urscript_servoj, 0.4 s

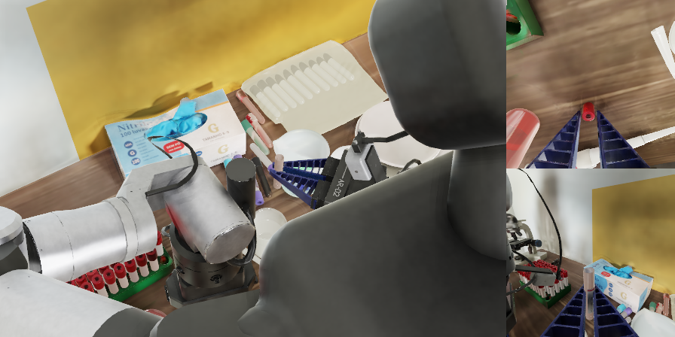R joints 4 -38 40 -115 -38 -9 -110, 351 -21 173, 74 67 0, 67 -74 0, 11. L joints -66 50 -85 -112 63 71 16, 259 125 18, 0 0 -100, -18 -98 0, 23. Camera -130 260 977, 51 -26 -82, -45 -89 0
servoj([0.0655, -0.6642, 0.7020, -2.0076, -0.6715, -0.1555, -1.9183]) # right
rq_move(229) # right
servoj([-1.1566, 0.8655, -1.4906, -1.9528, 1.1002, 1.2359, 0.2826]) # left
rq_move(197) # left

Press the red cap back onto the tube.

rq_move(255) # right
servoj([-1.1728, 0.8824, -1.4794, -1.9821, 1.1208, 1.2539, 0.2750]) # left
rq_move(255) # left
